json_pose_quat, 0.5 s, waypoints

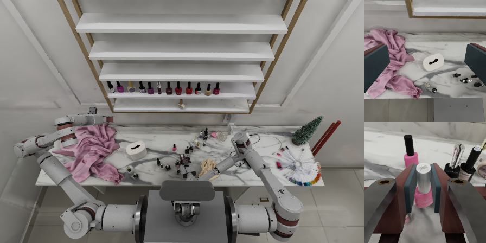R 439 11 90, 83 22 -50, 26 -97 0, 15. L 425 390 559, 57 -3 -82, 0 -100 3, 78. Camera -114 18 1359, 55 0 -83, 0 -100 1
{"right": {"position": [0.439, 0.011, 0.090], "rotation": [0.064, -0.860, -0.115, -0.494], "gripper": 0.015}, "left": {"position": [0.425, 0.390, 0.559], "rotation": [0.016, 0.954, 0.004, 0.301], "gripper": 0.078}}

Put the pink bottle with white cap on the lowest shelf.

{"right": {"position": [0.441, 0.013, 0.187], "rotation": [0.066, -0.856, -0.113, -0.501], "gripper": 0.000}, "left": {"rotation": [0.016, 0.954, 0.003, 0.300]}}
